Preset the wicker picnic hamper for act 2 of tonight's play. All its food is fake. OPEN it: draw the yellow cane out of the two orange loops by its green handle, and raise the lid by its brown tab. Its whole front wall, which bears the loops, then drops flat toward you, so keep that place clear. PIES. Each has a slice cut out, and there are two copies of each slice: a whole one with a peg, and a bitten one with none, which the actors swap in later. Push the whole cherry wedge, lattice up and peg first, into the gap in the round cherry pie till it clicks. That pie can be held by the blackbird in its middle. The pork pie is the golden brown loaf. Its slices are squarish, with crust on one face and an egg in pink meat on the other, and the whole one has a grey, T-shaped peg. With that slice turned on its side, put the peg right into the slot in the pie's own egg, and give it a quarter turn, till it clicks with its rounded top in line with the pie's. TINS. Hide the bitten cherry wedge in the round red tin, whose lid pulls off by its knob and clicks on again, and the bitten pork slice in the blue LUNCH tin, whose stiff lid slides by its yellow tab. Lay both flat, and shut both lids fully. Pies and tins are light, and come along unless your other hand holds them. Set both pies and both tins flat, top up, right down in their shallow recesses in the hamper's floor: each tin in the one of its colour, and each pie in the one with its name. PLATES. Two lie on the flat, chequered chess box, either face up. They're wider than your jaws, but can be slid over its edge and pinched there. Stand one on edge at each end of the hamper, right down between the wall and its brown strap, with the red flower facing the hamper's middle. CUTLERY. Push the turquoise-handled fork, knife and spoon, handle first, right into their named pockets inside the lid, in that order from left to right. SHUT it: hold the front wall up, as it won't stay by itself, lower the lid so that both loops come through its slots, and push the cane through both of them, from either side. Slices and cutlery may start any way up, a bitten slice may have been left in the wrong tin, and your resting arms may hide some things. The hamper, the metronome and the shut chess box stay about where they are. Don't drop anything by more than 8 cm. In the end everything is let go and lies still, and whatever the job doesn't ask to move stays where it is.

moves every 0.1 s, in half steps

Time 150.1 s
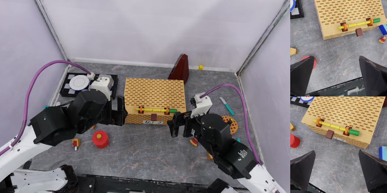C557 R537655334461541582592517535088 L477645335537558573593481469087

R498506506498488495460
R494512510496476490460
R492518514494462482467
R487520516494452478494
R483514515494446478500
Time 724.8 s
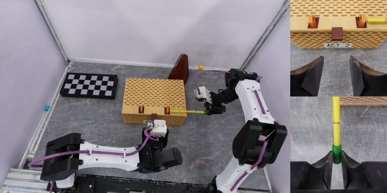C557 R577687356452588502503500600018 L515684333506525597600501494049

R477502508
R473498508502504496490
R468496509502504496490
R458492507501504492490
R454490507500504489490
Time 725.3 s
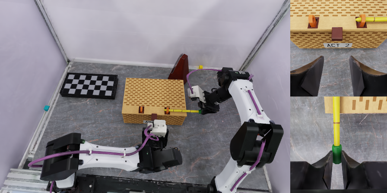C557 R571686356452588502503500600018 L515684333506525597600501494049

R449490507500504489490
R449492509502504490490
R449494509503504493490
R449496509503504493490
R466496508502504494490
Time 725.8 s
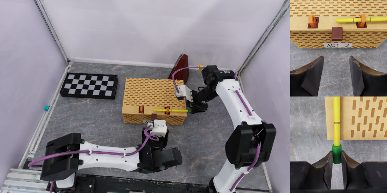C557 R557686357455589501503500600018 L515684333506525597600501494049

R469498507
R474500506503504499490
R474502506
R474502506
R476502505504500502490
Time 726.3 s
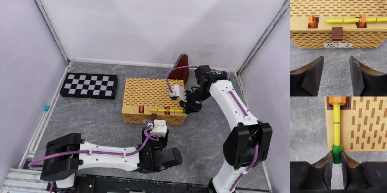C557 R552686357455589501503500600018 L515684333506525597600501494049

R478502506
R481502505
R479502504501500503490
R479502504
R481504505500502504490
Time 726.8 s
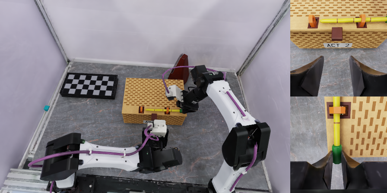C557 R548686357454589502503500600018 L515684333506525597600501494049

R485504505
R490504504
R492502503
R494502504
R494502504
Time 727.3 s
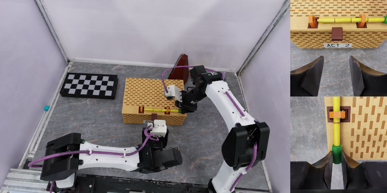C557 R547686357453588502504500600018 L515684333506525597600501494049

R497502503
R498502504
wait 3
R497502501
R491502501
R487500501
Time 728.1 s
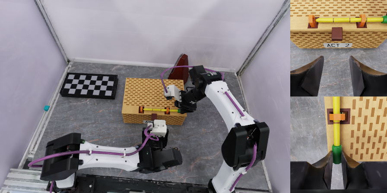C557 R546686357453588502504500600018 L515684333506525597600501494049

R482500501
R477502503
R474502505
R479502504
R479502504
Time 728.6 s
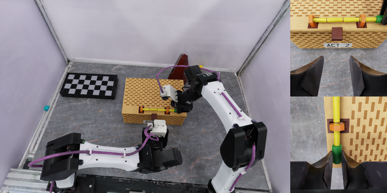C557 R542686358452588503503499600018 L515684333506525597600501494049

R480502502
R477502503
R479500504
R479500504
R479500504
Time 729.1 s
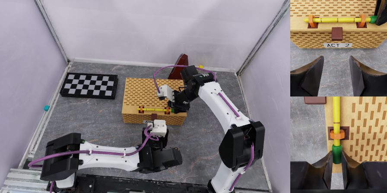C557 R539687358452588503504498600018 L515684333506525597600501494049

R481500503
R488500504
R494500504
R497500503
R497500503
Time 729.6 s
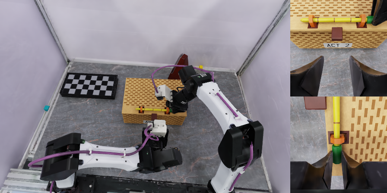C557 R537687358452588503504499600018 L515684333506525597600501494049

hold
hold
R504498502
R506500502
R506500502
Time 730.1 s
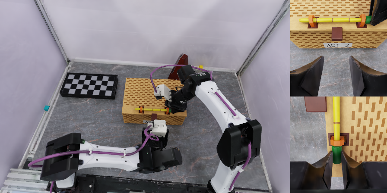C557 R536687358452588502503500600018 L515684333506525597600501494049

R506500502
R506500502
R504500502
R504500502
R504500502501500498516
R504500502501500498516
R504500502500500500515
R503500503
R502500505
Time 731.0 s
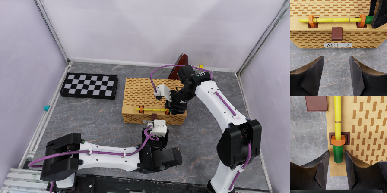C557 R536686358453588501503501600032 L515684333506525597600501494049

R500500504
hold
R500502500
R501502498
R513474499
R528448501
R539422501
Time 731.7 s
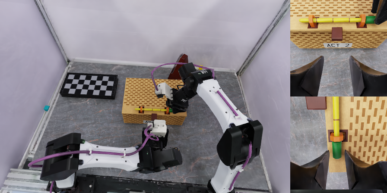C557 R538682359452588503504499600032 L515684333506525597600501494049

R544414494
R531448483
R515480474491496501500
R504506474489496500500
R501508481491498501500
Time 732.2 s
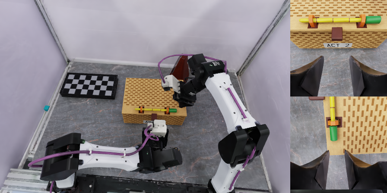C557 R543672359453588505505497600032 L515684333506525597600501494049

R499508487495498502500
R498508488495498502500
R498508490
R497506492
R499504493
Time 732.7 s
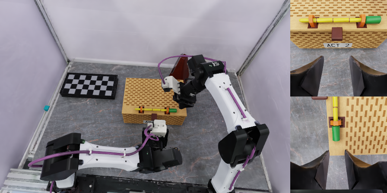C557 R543673358453588503504499600032 L515684333506525597600501494049

hold
hold
hold
hold
hold
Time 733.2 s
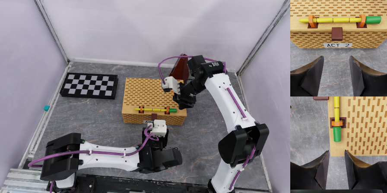C557 R542674358452588502504500600032 L515684333506525597600501494049

hold
hold
hold
hold
hold
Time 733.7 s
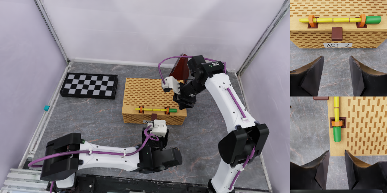C557 R542674358452588502504500600032 L515684333506525597600501494049

hold
hold
hold
hold
hold
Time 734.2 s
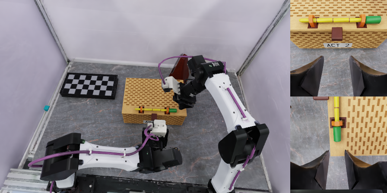C557 R542674358452588502504500600032 L515684333506525597600501494049

done
